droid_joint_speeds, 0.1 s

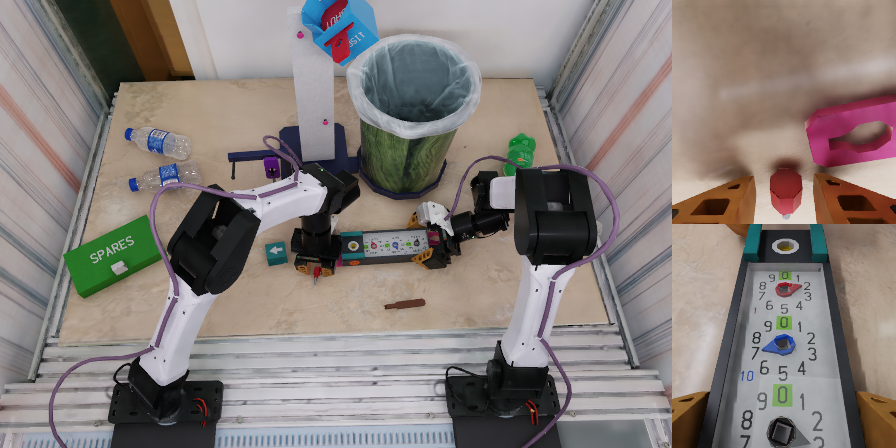R joints -2 121 63 -41 -59 -101, 314 -176 23, -5 85 -52, 100 5 -1, 68. L joints -42 130 96 -68 9 -33, 259 33 13, -26 4 -96, -17 -99 1, 24. Camera -168 -5 967, 49 0 -87, -2 -100 -1

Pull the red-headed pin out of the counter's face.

[0.00, 0.00, 0.00, 0.00, 0.00, 0.00, 0.71, 0.00, -0.01, -0.02, 0.01, -0.01, 0.00, 0.85]
